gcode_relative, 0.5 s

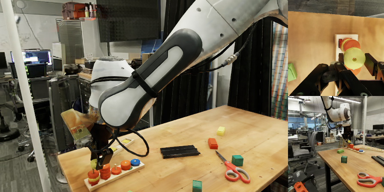R 629 187 88, 24 7 -97, 96 -14 23, 36. Camera 123 459 447, 70 -67 -25, -70 -71 -2

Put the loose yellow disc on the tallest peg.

G91 G1 X0.5 Y-0.3 Z-0.5 A0.0 B0.0 C0.0 S0.0
